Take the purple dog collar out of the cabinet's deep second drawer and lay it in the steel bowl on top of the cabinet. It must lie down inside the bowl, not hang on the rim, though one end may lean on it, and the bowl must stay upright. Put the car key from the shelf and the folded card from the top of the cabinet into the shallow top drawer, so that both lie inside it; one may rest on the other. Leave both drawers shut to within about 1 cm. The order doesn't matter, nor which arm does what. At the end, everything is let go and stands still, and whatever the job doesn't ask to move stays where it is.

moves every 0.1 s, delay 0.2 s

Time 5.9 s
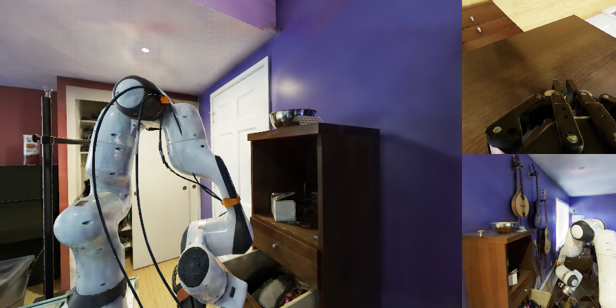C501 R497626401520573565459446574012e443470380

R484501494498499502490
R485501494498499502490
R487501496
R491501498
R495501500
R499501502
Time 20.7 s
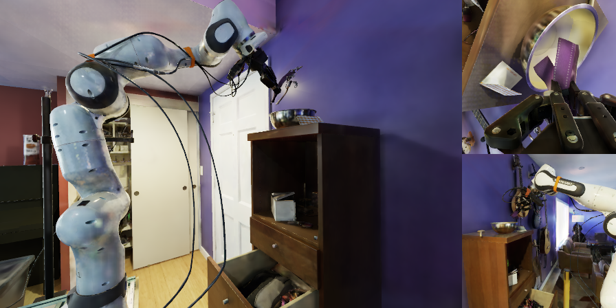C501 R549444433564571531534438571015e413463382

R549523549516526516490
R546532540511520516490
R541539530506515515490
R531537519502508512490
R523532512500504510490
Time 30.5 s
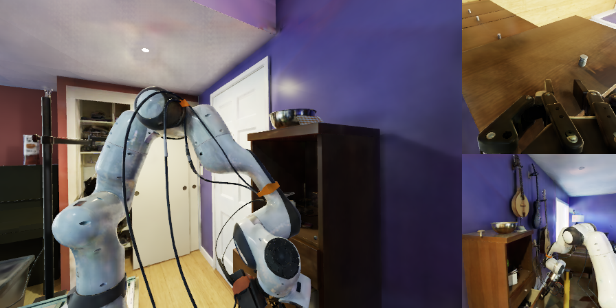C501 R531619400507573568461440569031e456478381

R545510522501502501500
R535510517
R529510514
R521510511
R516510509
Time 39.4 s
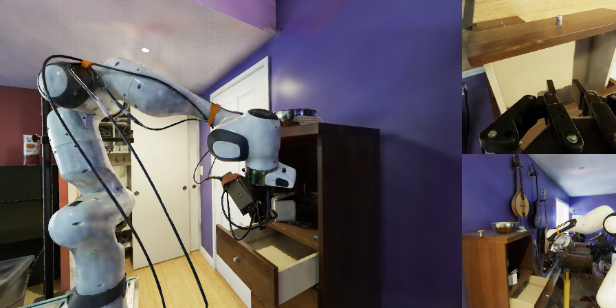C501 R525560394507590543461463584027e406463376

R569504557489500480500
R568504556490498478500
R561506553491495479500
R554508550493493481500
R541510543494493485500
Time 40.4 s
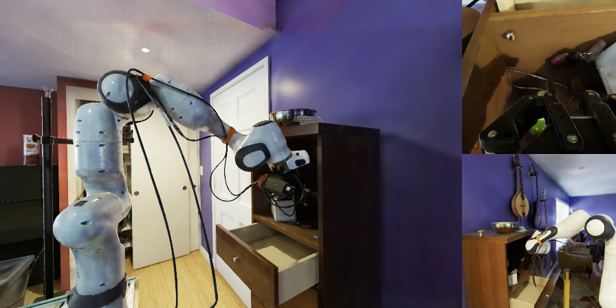C501 R567554418548584525457498590027e427465383

R494511520499495499500
R494512520499495499500
R494511518499496499500
R494509511
R495506504
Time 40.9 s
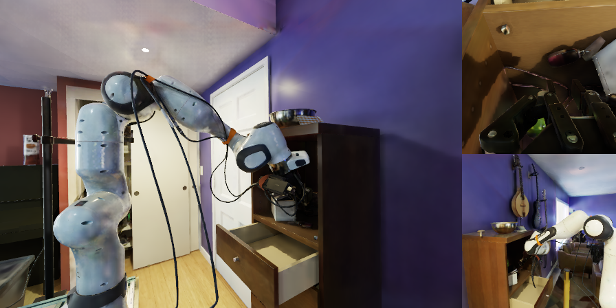C501 R568555421548584526454499589027e428465384

R496502499
R497499497
R498498498
R498497498
R498497498
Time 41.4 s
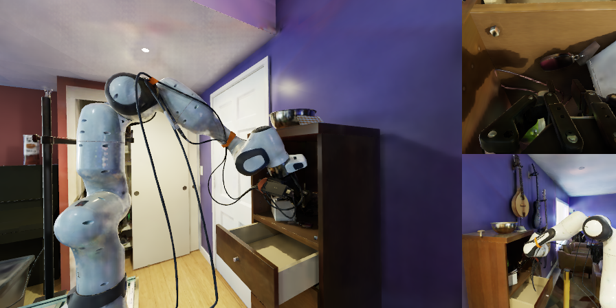C501 R567558423548584526452500588027e429466385

R498498498
R498498498
R498499498
R499499498
hold
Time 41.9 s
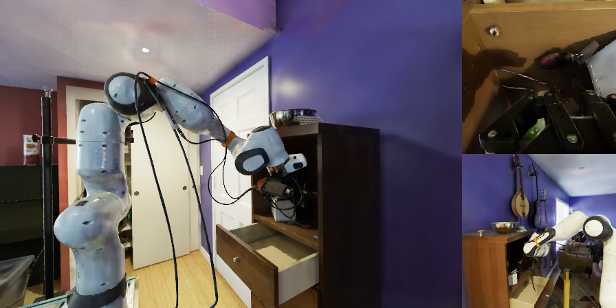C501 R567557423548584526453500588027e429465384

hold
hold
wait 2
R507510505500500501474
R514519509500500501474
R521529513500500501477
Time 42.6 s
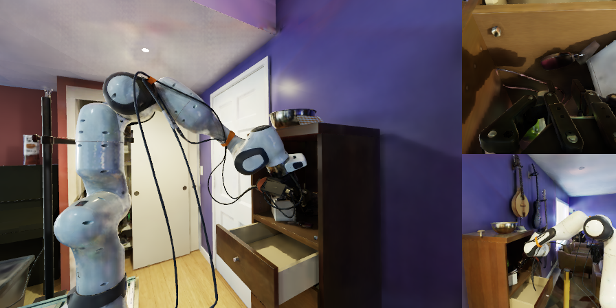C501 R567557423548584526453500588025e429465384

R528536517500500500487
R529534518
R526530517
R521523514
R517518511
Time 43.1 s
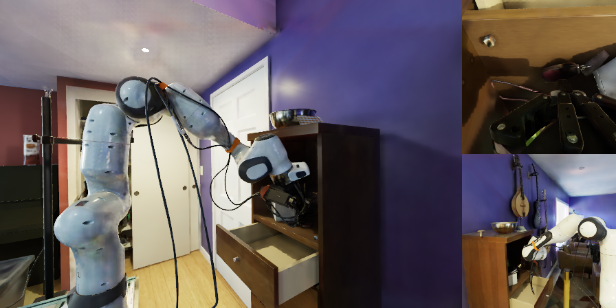C501 R570566424547585525453500588000e435467386

R514510510
R512505509
R510506509
R510506508
R510505508
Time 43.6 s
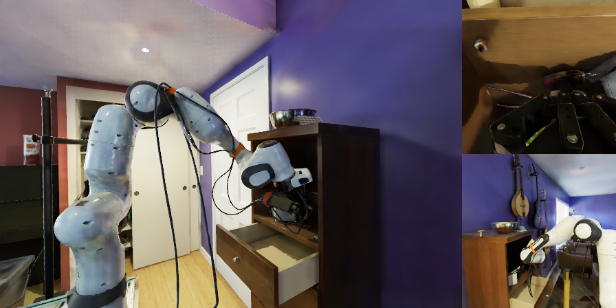C501 R572571425547584525453500588000e440469387

R509506507
R506506505
R503506503
R500506501
R498506500
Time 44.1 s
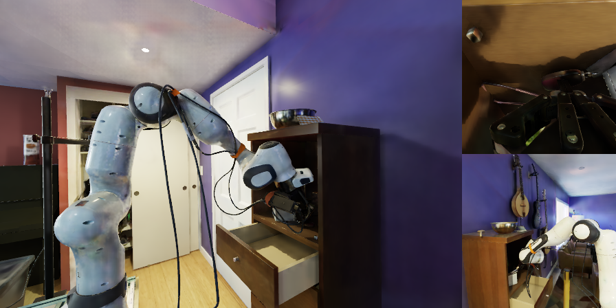C501 R575570427549583526453500588000e442470388

R497506499
R497506499
R497506499
R497506499
R497506499
R497506499
R497506499
R497499499
R498493500
R501490500500499501500
R505486501500498501500
R510487502500496500500
R514488502500494499500
R512492500500495499500
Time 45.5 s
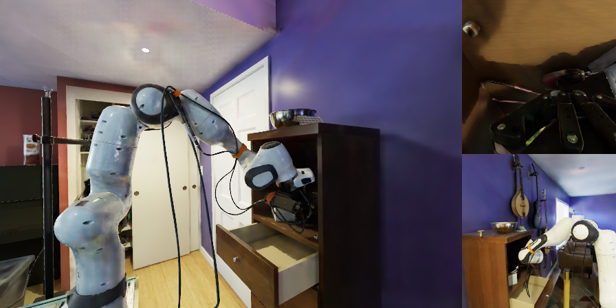C501 R577570428548583527452500588000e443471388

R508495499501497500500
R503498499
R500501498
R498503498
R498506498
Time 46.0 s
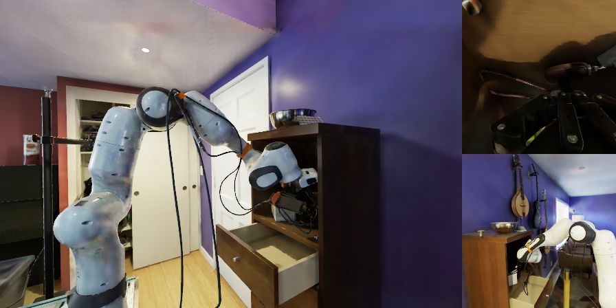C501 R580570429549582529449500586000e446472388

R497506498
R497506497
R497506497
R497506497
R497506497
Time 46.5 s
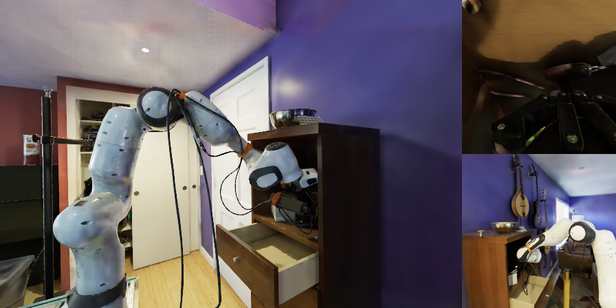C501 R580570429549582529449500586000e446472388

R497506497
R497506497
R497506497
R497506497
R497506497
R497505497
R497505497
R497505497
R495505495
R493505494
R491505493499498501500
R490505491
R488505490
R486505488
R484505487499499502500
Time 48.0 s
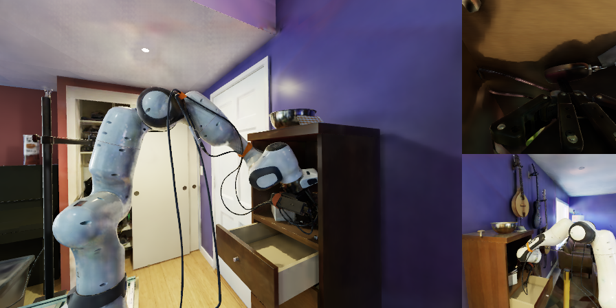C501 R580570429549582530447500585000e446473388

R482505485
R480505484498498502500
R478505483498498502500
R476505482498498502500
R475505482498499503500
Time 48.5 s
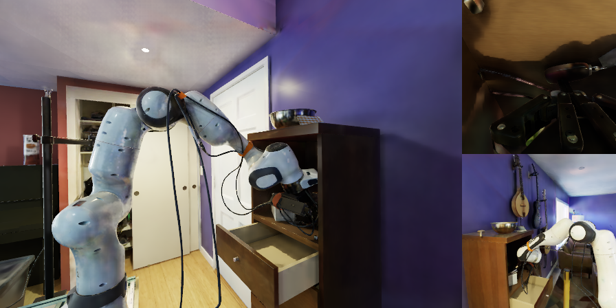C501 R580570428549581531446500584000e446472387

R474505482498499503500
R473505483498498503500
R473505484498498503500
R473505484498498503500
R472505484499498503500
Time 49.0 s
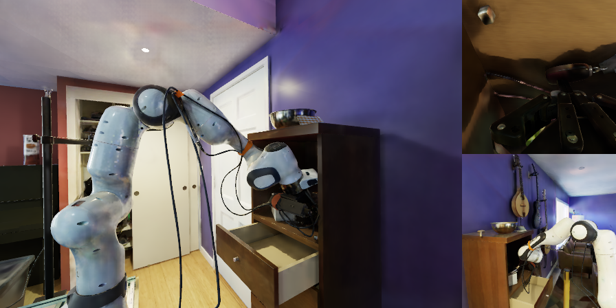C501 R578570426549581532445500584000e444471387

R472505484499498503500
R472505484499498503500
R472505485498498503500
R472505485498498503500
R472505485498498504500
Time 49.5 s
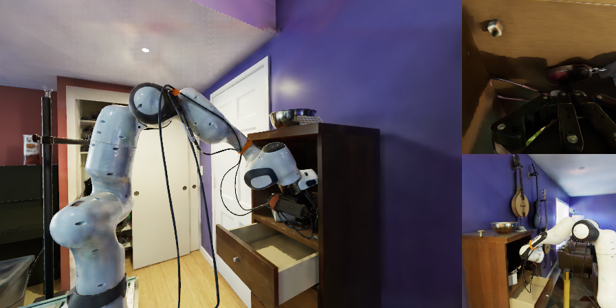C501 R576570424549581533444500583000e442470386

R471505485498498504500
R471505485499498504500
R471505485499497504500
R471504485499497504500
R471503486499497504500
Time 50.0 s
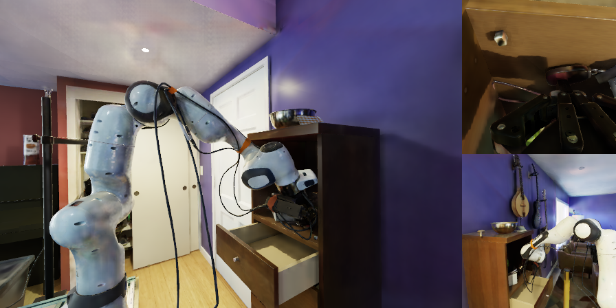C501 R574570422549581533443501582000e440469385

R471501486499497504500
R473492488499498503500
R476483491499498503500
R479483493499498503500
R482482494
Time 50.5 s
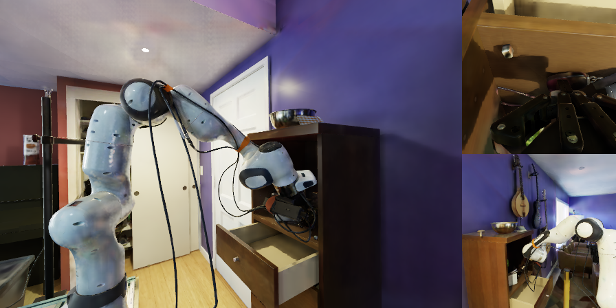C501 R570571419547582533442500582000e438469385

R484483493
R485485493
R486486493
R486486493
R488485493
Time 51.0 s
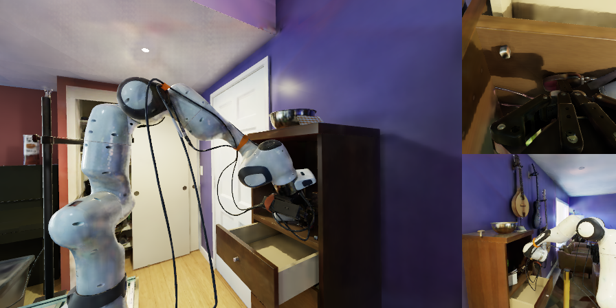C501 R569570420545582534441500580000e437468384

R491486495
R495490497
R498495499
hold
R503503501
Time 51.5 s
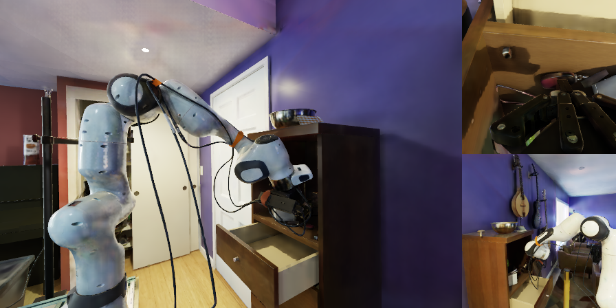C501 R565566418545583533441500581000e432466384

R504503501
R504503501
R504503501
R504503502
R504502502
R504501502
R505499502
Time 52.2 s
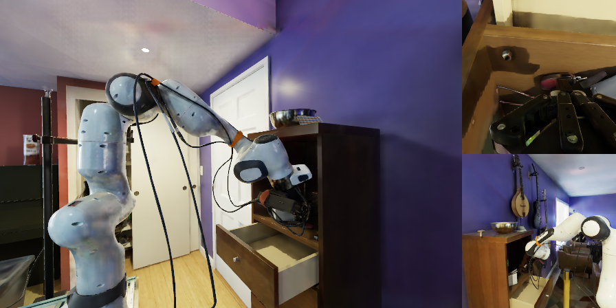C501 R565567417544583533441499581000e431466384

R505498502
R504498502
R503499501
R500498500500506500540
R497496500500511501540
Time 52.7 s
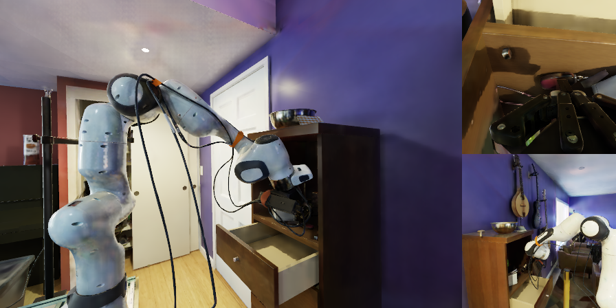C501 R565566418544583533441499581000e432466384

R494494500501518503540
R490493501501522504540
R486492500501526505535
R482490498501529505525
R479487497502531505516
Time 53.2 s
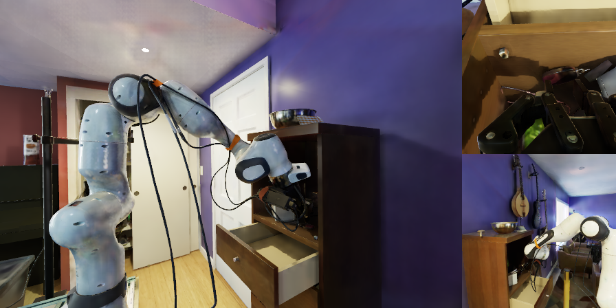C501 R567565419547585524458497591041e432466384

R478486496502532505507
R476487496502532506500
R476488496502531507500
R478488496502527506500
R482489497501523506500
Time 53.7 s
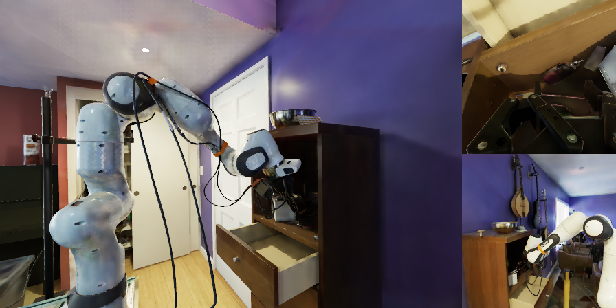C501 R563562420548588508495494600057e428465384

R484490497501519505500
R486491497500518505500
R488493497500512504500
R490495497499508503500
R491496497499504502500
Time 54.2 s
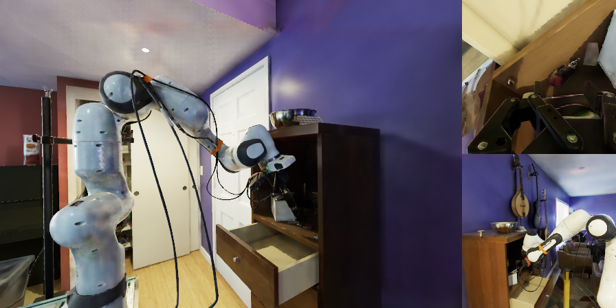C501 R560559420544590499519492598057e426465384

R491498497499503502500
R491498497
R491498497
R492497498
R494497498
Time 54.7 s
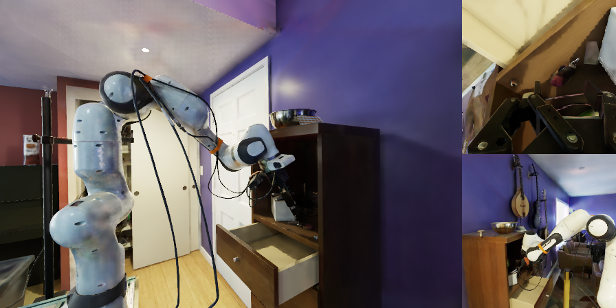C501 R559559420543590498522492597057e425465385

R496498498
R498500497
R499502498
R499503499
R499503500
